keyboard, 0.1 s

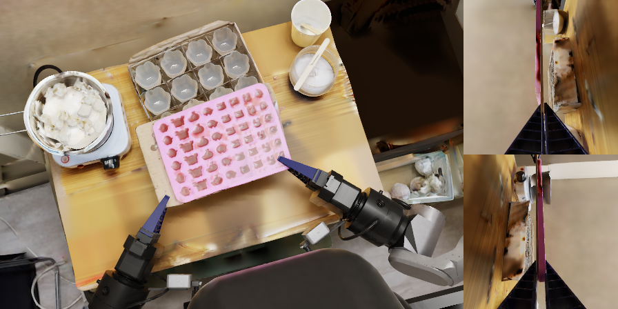R 94 837 132, -89 2 46, -1 -100 1, 12. L -121 844 59, 47 1 88, 2 100 -2, 4. Camera 946, 0 99 17, 100 0 0

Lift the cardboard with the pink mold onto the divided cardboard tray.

R> a3 f1 w10 x12 L> a3 f1 w9 x4
